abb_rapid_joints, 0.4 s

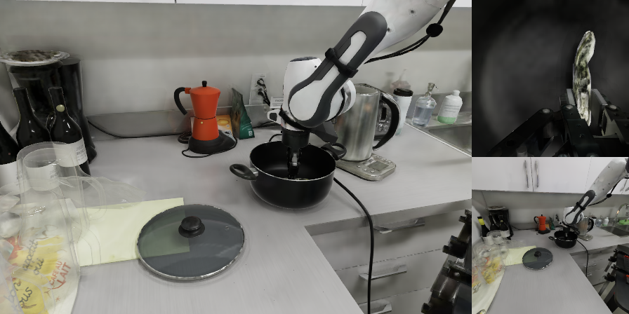R joints -5 45 -1 -105 0 149 -39, 624 -57 37, -2 0 -100, -55 84 1, 21. Camera 256 654 515, 56 -69 -46, -77 -64 2
MoveAbsJ [-4.7,44.7,-0.7,-105.2,0.5,149.3,-38.7], vmax, fine, tool0;
g_MoveTo 21.0;

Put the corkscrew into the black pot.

MoveAbsJ [-4.7,46.9,-0.6,-104.4,0.5,152.0,-38.8], vmax, fine, tool0;
g_MoveTo 0.2;
